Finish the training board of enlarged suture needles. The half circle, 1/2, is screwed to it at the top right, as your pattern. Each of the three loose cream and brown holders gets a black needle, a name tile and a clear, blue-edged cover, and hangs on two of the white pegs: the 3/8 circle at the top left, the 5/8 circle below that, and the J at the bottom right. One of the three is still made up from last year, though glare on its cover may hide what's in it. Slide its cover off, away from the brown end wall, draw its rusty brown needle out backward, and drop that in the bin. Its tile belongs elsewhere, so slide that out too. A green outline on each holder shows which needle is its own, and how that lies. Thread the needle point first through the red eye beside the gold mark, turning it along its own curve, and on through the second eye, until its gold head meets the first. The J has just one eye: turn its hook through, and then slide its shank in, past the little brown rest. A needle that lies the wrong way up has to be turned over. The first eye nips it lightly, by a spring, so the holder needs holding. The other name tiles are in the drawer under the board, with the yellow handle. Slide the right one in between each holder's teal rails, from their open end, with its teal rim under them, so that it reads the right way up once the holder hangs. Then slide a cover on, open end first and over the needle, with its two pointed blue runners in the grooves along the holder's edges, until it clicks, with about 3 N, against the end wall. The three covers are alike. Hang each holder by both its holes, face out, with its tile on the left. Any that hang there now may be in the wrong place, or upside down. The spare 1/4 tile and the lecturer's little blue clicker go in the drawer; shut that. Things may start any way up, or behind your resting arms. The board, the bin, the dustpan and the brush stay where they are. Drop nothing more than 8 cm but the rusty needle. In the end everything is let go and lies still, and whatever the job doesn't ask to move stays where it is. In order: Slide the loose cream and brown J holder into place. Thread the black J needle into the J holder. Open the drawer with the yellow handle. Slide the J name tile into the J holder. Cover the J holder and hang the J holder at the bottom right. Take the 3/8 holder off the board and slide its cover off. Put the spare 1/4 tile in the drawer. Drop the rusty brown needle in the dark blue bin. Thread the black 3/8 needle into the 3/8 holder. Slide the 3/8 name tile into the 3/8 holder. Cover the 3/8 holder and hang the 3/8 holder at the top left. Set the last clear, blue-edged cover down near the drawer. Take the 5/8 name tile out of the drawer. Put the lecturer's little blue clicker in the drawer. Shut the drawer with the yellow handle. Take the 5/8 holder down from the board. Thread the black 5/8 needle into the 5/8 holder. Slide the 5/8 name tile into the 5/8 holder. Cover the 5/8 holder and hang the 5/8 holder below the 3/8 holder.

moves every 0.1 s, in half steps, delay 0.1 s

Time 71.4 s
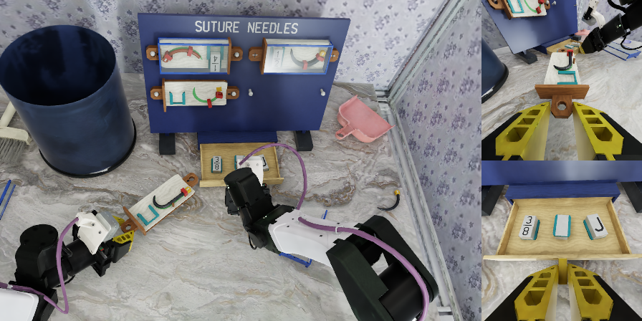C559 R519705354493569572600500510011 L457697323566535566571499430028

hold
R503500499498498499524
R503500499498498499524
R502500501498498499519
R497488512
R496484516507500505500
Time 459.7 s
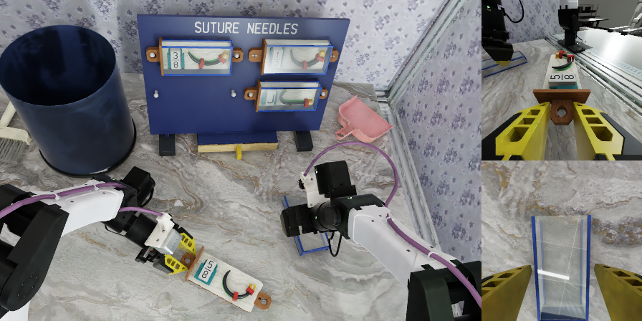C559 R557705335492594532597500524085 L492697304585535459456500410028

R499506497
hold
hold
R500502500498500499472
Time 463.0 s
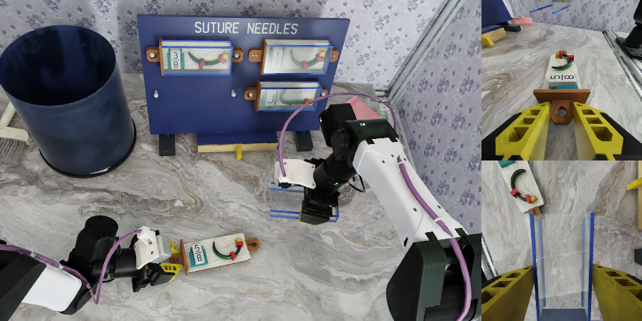C559 R548682335476597497503504600070 L485704309589541522528491404028

R483538493506436516490 L506442537526488489490
R487544495507454514490 L507446534527490492490
R491544492503472512490 L506446531527492492490
R491538490501484509490 L506446531527492492490
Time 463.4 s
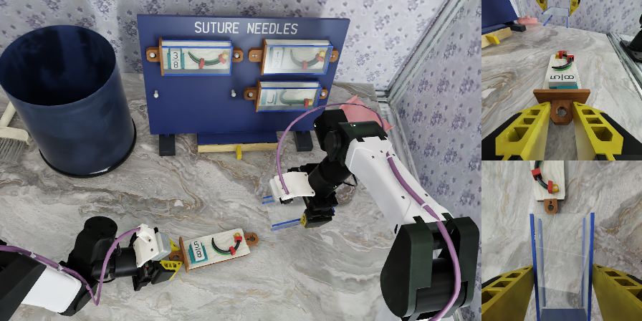C559 R547689334474596491472502596070 L485704310588540525531491405028

R492522494501492509490 L508450527525494491490
R493510497501496507490 L507462520520496493490
R493504495501500507490 L503478512513498495490
R492502492499500508490 L501488507508498497490
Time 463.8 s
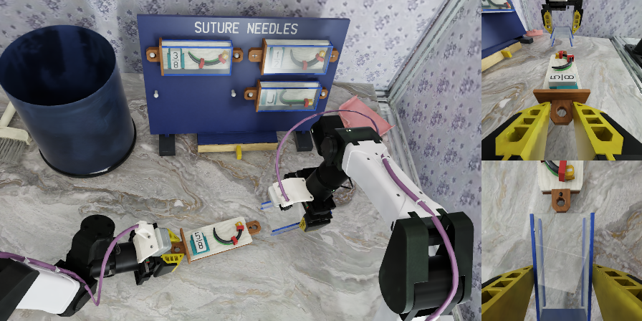C559 R547692334474596490467501594070 L486698313588535531534499406028

R493502491497500507490 L501494503
R493500491497500507490
R495500491498500506490
R497500492 L499504497
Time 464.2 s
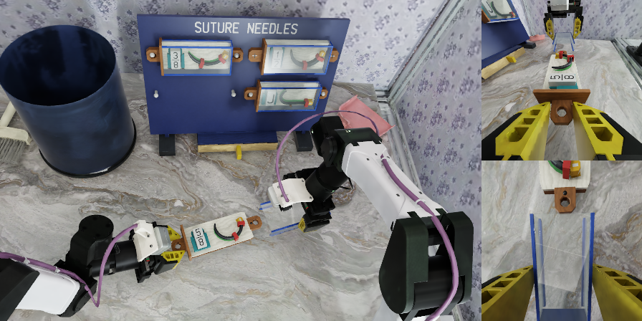C559 R546693334472595489467501594070 L486697314589533533534501406028

L499504497
R500496500
R501496503
R501496503
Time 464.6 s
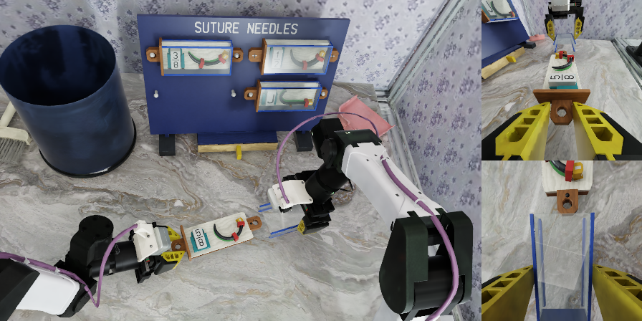C559 R546693333471595488467501594070 L486697314589533533534501406028

R500496500
R500496500
R500496500
R500496500
R500496500
R500496500
R500496500
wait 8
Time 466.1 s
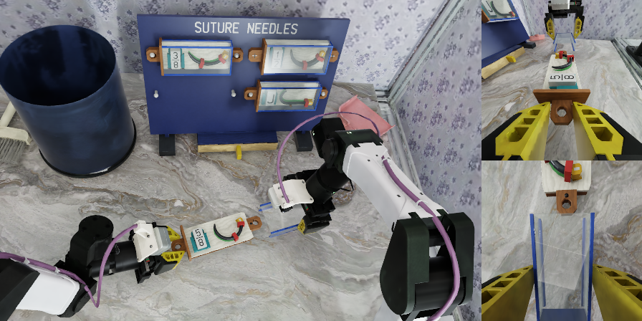C559 R546693333471595489467500594070 L486697314589533533534501406028

hold
R489502500
R481502498502500501490
R473502497
R463504495
R463502495
R467502497
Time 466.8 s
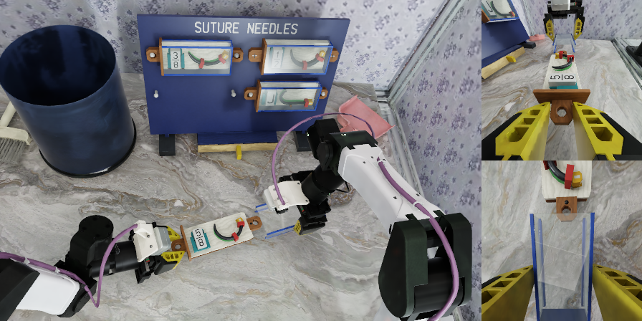C559 R542693332471595490466500594070 L486697314589533533534501406028

R478502500
R487500501
R491500501
R493500501
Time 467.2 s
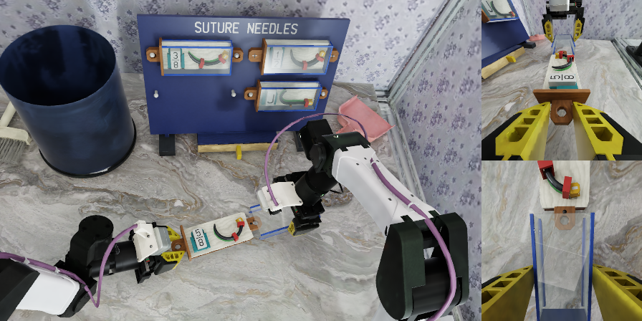C559 R541693332471595490466500594070 L486697314589533533534501406028

R493500501
R493500501
R493500501
R494500499
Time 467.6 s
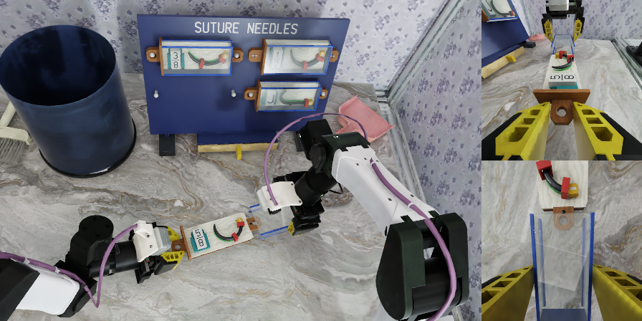C559 R540693332471595490467500594070 L486697314588533533534501406028

R496500500
hold
hold
hold
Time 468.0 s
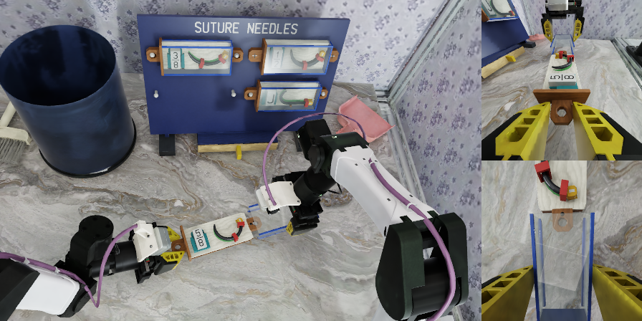C559 R540693332471595490468499595070 L486697314588533533534501406028

R493500497
R484500496501498503490
R483500495
R484500496
R492498499
R496498500
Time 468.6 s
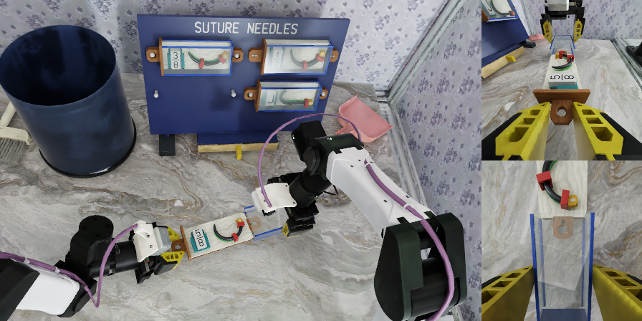C559 R537694332470595490466499594070 L486697314588533533534501406028

hold
hold
R493498497
R487498495
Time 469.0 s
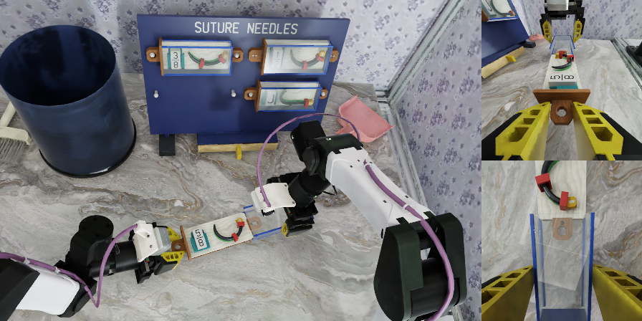C559 R537694332470595490467499594070 L486697314588533533534501406028

R483498493
R485500494
R493500497
hold
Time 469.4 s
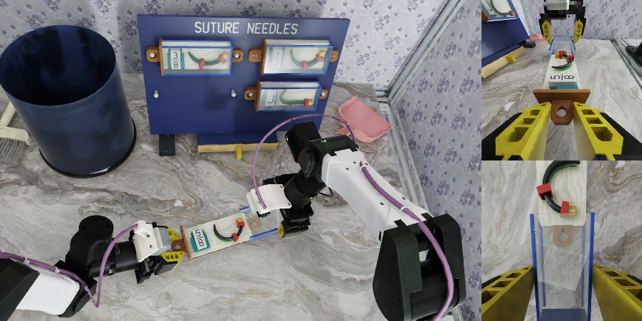C559 R535694331470595491466499594070 L486697314588533533534501406028

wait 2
R494498498498500506490
R487496495495500513490
R479496493497500512490
R472496490498498510490
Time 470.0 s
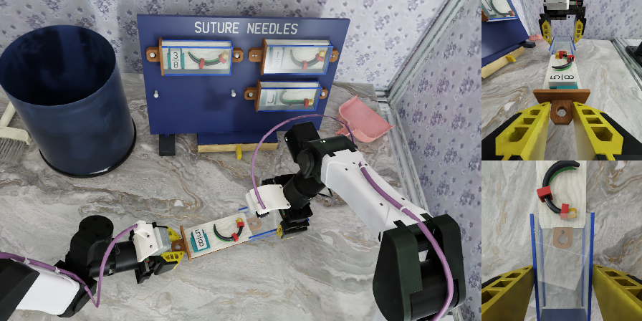C559 R534694330469595490467499594070 L486697313589533533534501406028

R462496488499498506490
R456496486
R456496486502500501490
R458496486
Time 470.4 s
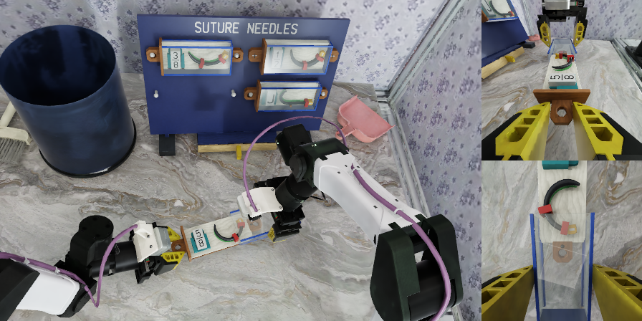C559 R529694328467594489466499594070 L486697313589533532534501406028

R461496490500502500490
R465494490
R476494494
R486494498
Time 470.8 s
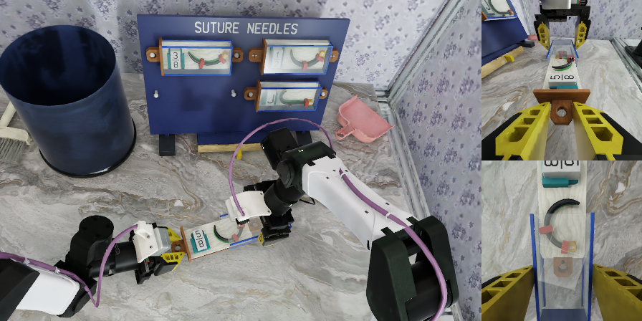C559 R523694326469594489466499594070 L486697313589533532534500406028

R491494501
R493494501
R493494501
R493494501
R493494501
R495494502
R495494502
R495494502
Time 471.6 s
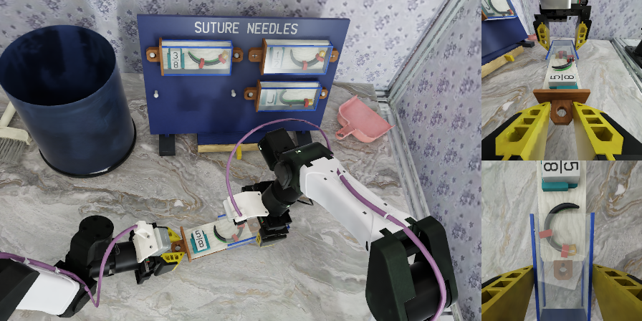C559 R523694326468594489467499594070 L486697313589533532534500406028

R495494502
R497494503
R497496503
R497496503
R497496503
R497496503
R497496501
R497496501
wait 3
R481498494500498500490
R465498490502498501490
R445500481
R431502473
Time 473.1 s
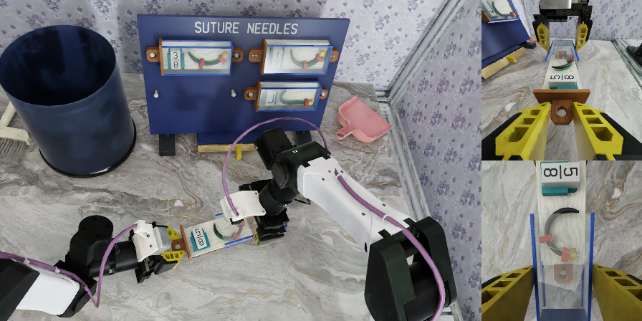C559 R519693326469595491466498594070 L486697314589532533535502406028

R431502473 L502504496
R436504477 L499504497
R443506480 L499506497
R444506483 L499508497495500502490
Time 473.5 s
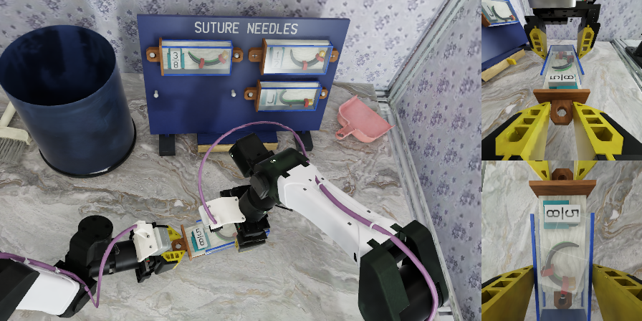C559 R511692322469595492466497594070 L486696314589531533534503406028

R443508485 L498508499495500502490
R441510486496500505490 L498510499494500504490
R446512488494500504490 L496512498492498503490
R447514486493500506490 L498512499494498504490
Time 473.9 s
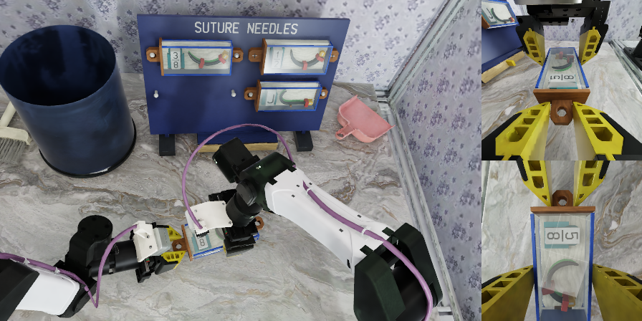C559 R505692320471595492467498594070 L486696313590531532533502406028

R455512488493500506490 L498510499494500504490
R457512488495500507490 L499510497494500504490
R457512488494500508490 L498510499
R456512490494498508490 L500508500
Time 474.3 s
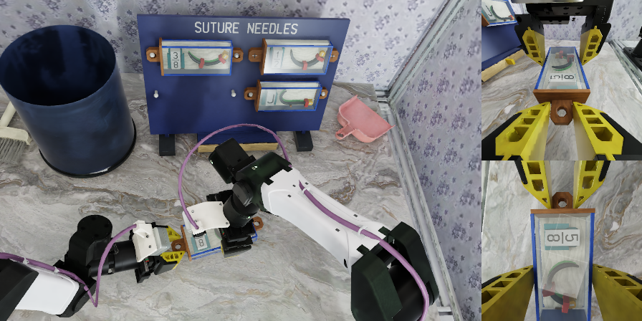C559 R505692319472596492468498595070 L486696313590531532533502406028

R470512494495500507490 L500508500
R483512499496500505490 L500508500
R492512503 L500508500
R499514506 L500508500
R498512506 L499508502
R498514504 L500508500
R498514504 L500508500
R498514504 L500508500
R497514503 L498508499
